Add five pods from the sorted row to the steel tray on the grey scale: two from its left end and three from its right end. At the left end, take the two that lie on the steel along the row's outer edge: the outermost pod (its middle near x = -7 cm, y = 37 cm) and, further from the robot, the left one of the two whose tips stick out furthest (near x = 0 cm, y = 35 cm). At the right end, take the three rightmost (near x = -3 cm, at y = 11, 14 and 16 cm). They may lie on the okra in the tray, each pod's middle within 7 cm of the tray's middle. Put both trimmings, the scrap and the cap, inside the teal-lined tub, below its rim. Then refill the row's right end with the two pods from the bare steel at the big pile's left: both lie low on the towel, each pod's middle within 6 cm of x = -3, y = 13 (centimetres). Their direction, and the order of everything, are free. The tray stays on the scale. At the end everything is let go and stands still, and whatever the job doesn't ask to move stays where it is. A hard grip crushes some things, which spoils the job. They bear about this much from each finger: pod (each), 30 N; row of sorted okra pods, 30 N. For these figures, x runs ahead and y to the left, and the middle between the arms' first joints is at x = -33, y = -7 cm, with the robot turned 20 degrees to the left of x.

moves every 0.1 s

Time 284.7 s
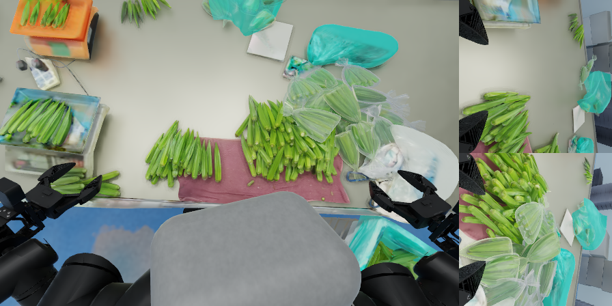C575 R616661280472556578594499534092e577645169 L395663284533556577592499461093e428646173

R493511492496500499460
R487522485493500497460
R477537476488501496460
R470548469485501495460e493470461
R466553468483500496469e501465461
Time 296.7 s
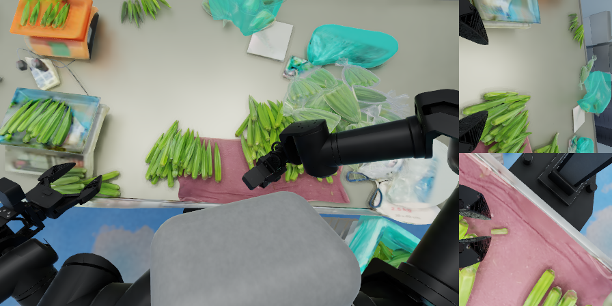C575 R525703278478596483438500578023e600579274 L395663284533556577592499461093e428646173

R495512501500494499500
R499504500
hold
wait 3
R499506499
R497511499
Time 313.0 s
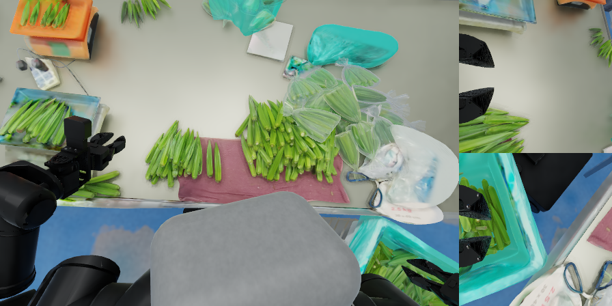C575 R649699208476593529578500563023e599604148 L410671311503574567597515479029e390631197

L572509502500498496500
L573512500499498496500e534536528
L573513500499498495500e529525522
L569519495497497496500
L572520493497497496500
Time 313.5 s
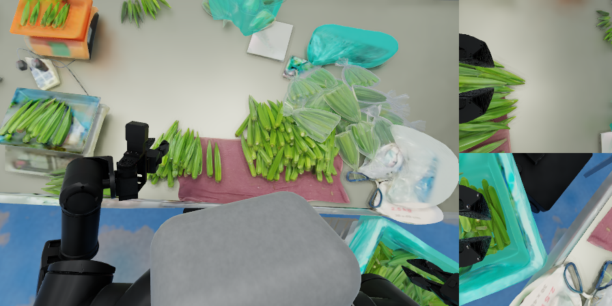C575 R649699208476593529578500563023e599604148 L444678310501575566599511487029e409649207

L573520492497497495500e529516511
L571521489496497496500e526512507
L567524484495497498500
L566524480496496498500
L563525476496496499500
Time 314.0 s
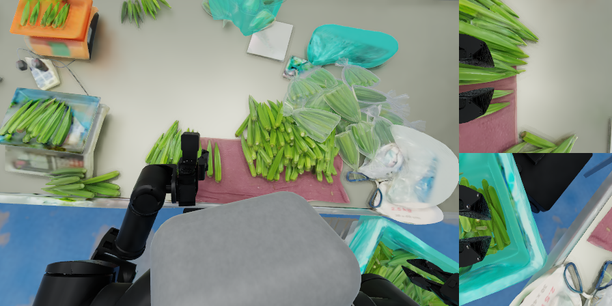C575 R649699208476593529578500563023e599604148 L475689303497579562600507497029e428657208

L554530469495495500500
L545532466495494502500
L530528474495496502500
L520522484496498501500
L507511495
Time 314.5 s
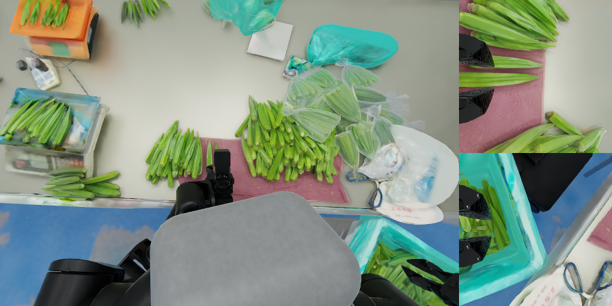C575 R649699208476593529578500563023e599604148 L490702292489582556599510505029e441658202

L504504497
hold
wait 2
L500506504499499504500
L499512508499499508500
L501514510499500509500
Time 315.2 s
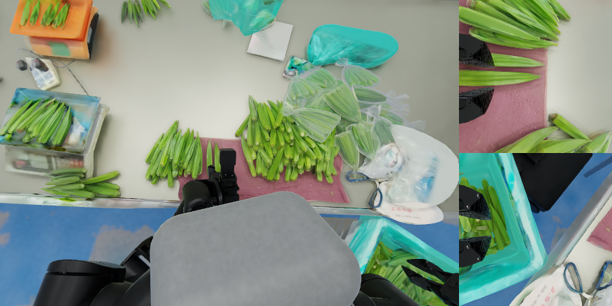C575 R649699208476593529578500563023e599604148 L490706294482582555598518506029e444659204

L499515511499500509500
L498513510499500506500
L498511508500499504500
L498508506
L500505503
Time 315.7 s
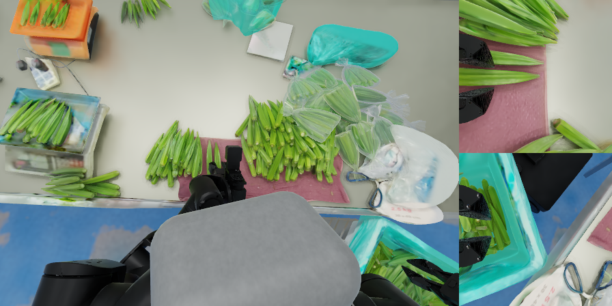C575 R649699208476593529578500563023e599604148 L490711298475580554596526507029e447659209

L499502502500501500486
L499501501500500500486
L499501500500500500489
L499501500500500500493
L499500500500500500493
L499500500500500500493
L500495501499501498490
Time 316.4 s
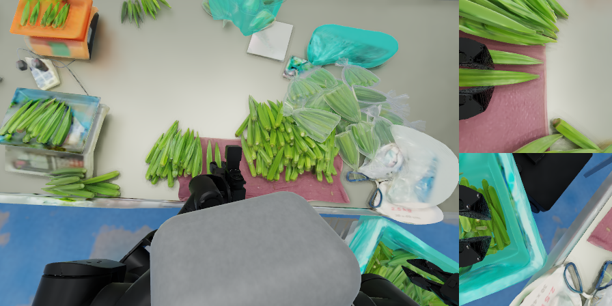C575 R649699208476593529578500563023e599604148 L490712298476581554597525506023e446659209

L502490501499503496490
L499475505500504493490
L497465508501505490490
L482457513505504491490
L470456513506505493490
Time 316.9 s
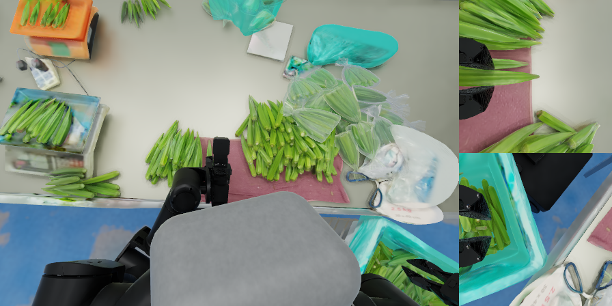C575 R649699208476593529578500563023e599604148 L488697301493582557599510497022e440659210

L455460513506505496490
L445465514507504498490
L439470512507504500490e436484502
L436473511506504502490e428476500
L431476511505504503490
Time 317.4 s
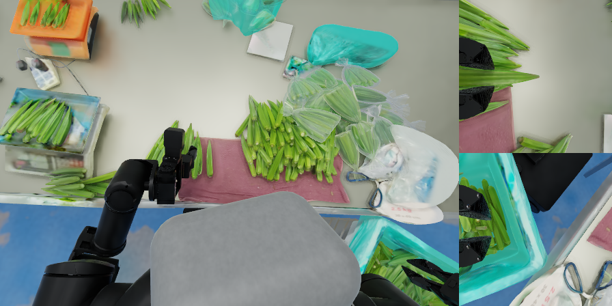C575 R649699208476593529578500563023e599604148 L461681307503576564599506487022e414651210

L430478510505504503490
L428480509505503504490
L428481508504503505490e448454478
L428483508503503505490e453451478
L427484509502503505490
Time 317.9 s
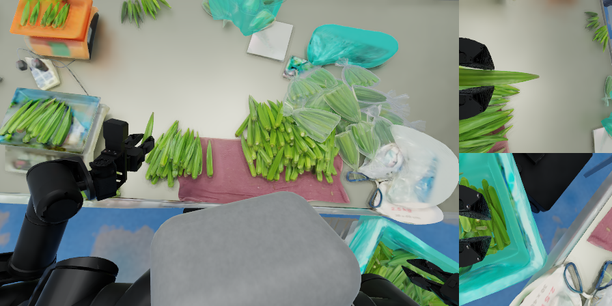C575 R649699208476593529578500563023e599604148 L428672312507572569597511479022e389632201

L428487509501502505490
L428487510501502505490
L430490510499502504490
L429491510499501505490
L429492511499501506490
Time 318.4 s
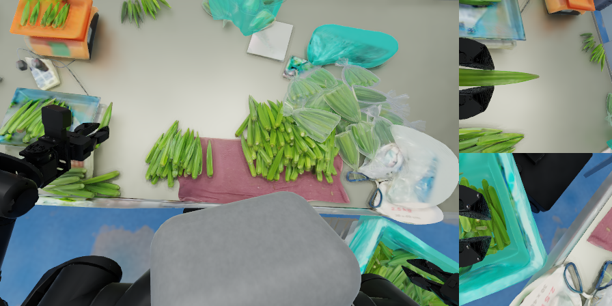C575 R649699208476593529578500563023e599604148 L392666319505572569595519474022e380615197

L431495511497501505490
L431497512497501505490
L431497512498501505490
L432501511497501505490
L431503512497501505490
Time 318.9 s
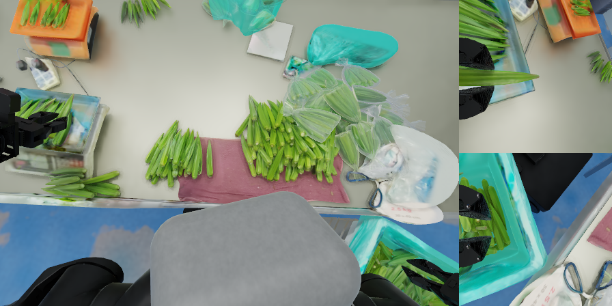C575 R649699208476593529578500563023e599604148 L358664327501575566592526469022e374603204

L435507511497501505490
L438511509497501505490
L446516508497501504490
L452519507497500503490
L467522502497500502490e500477534
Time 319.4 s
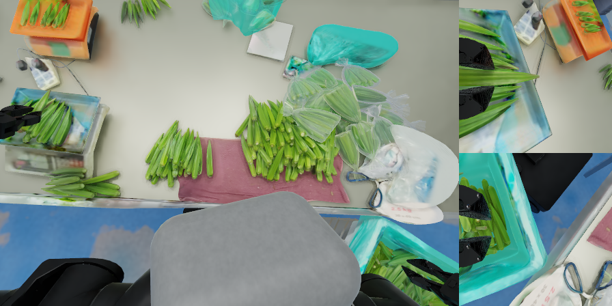C575 R649699208476593529578500563023e599604148 L333670334499576565589529466022e372592220

L476523498497500503490
L488522496497500502490
L492518495497500502490
L497510497499500501514
L498505498499500501506
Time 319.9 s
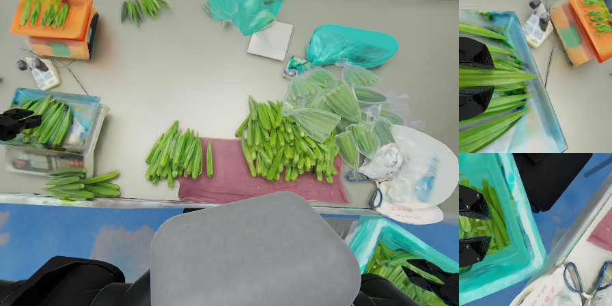C575 R649699208476593529578500563023e599604148 L328677333498577563589531466026e373586229

Le501495504
Le501495503
L499500498
hold
hold
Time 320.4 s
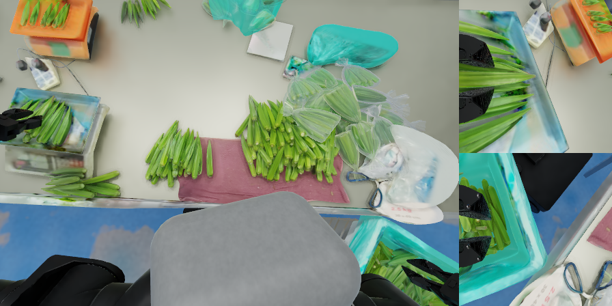C575 R649699208476593529578500563023e599604148 L328677333497578563589531466028e373586229

hold
hold
hold
hold
hold
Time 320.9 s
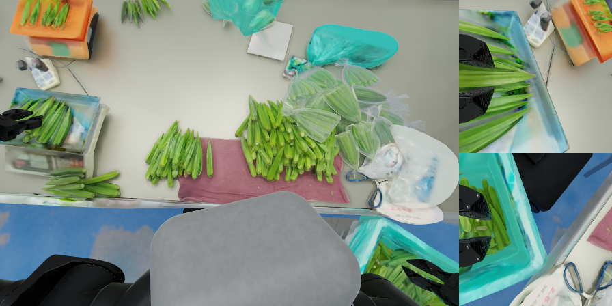C575 R649699208476593529578500563023e599604148 L328677333497578563589531466028e373586228

hold
L500494498
L500488496
L514483494501499498500
L515485498502499498500
L526476505506498496500
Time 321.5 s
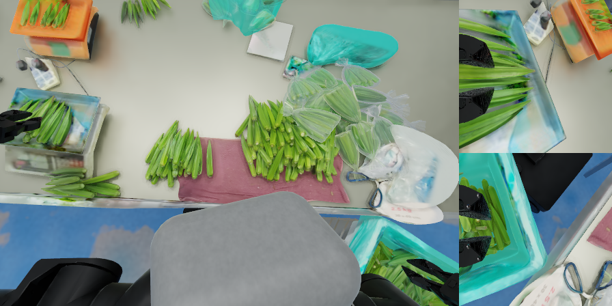C575 R649699208476593529578500563023e599604148 L332672330497579562589530466028e372596217

L539477495503498497500
L554478492504498495500
L560483491504499495500
L562489490503499496500
L565497488502498496500
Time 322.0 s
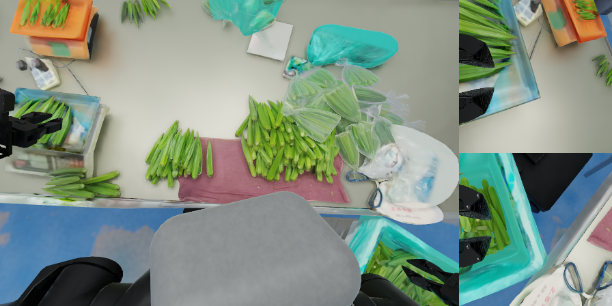C575 R649699208476593529578500563023e599604148 L360665325500576565592525471028e375608203

L566499488502498496500
L566502489502499495500
L566504489502499495500e518536495
L566507489501498496500e522542499
L569507491502498495500
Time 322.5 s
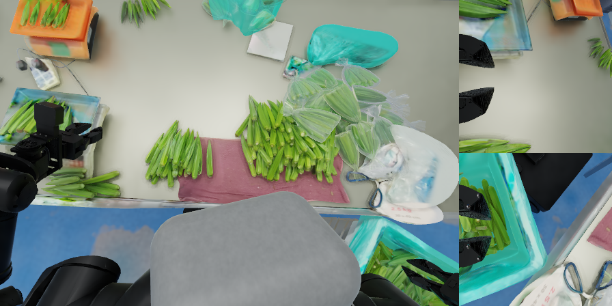C575 R649699208476593529578500563023e599604148 L392667318502575567595519476028e384624200

L568508492502499495500
L567510492501498495500
L568512493500497495500
L569513494500497495500e538536517
L569515495499497495500e532526513
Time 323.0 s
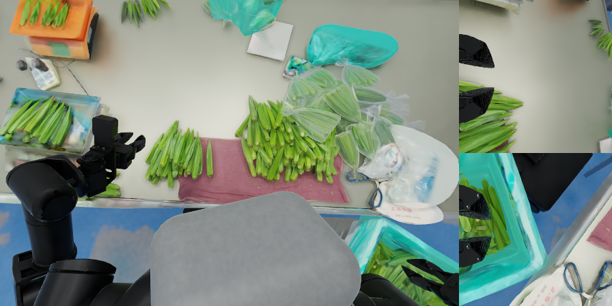C575 R649699208476593529578500563023e599604148 L425673312502574567597513482028e403645206

L565519493497496495500
L567522493497496495500
L568523493497496495500e539519503
L569524489496496495500e531512498
L566527485495496497500
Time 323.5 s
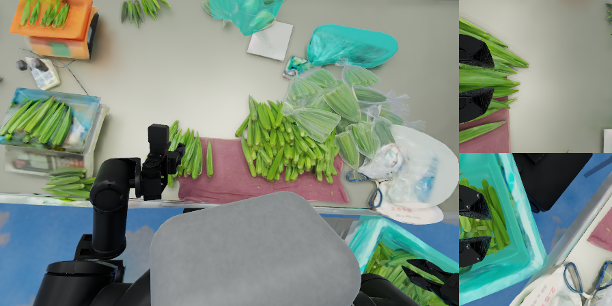C575 R649699208476593529578500563023e599604148 L456684308499577564599508492028e422655208

L563528480495495498500
L561528475495495499500e530506487
L552530470495494501500e523503484
L544533467495494503500
L532528475495495502500
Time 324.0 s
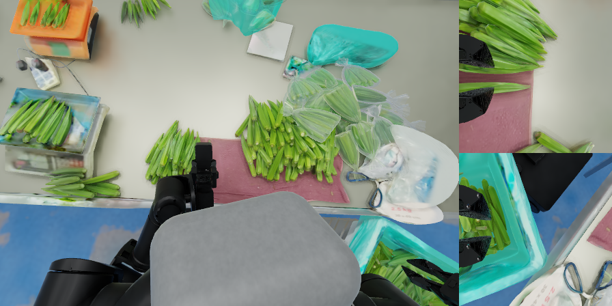C575 R649699208476593529578500563023e599604148 L479698296489581558599511505028e437658201

L520522484495496502500
L507512494498497501500
L505505497
hold
hold
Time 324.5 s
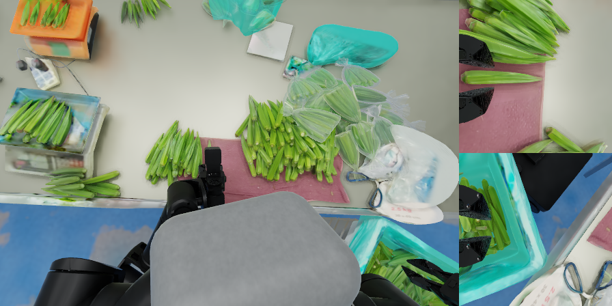C575 R649699208476593529578500563023e599604148 L483702294486582555599512508028e441658200

hold
L500507504499500505500
L500512508499499508500
L502514511499499508500
L501515512499499508500
L499513511499500506500
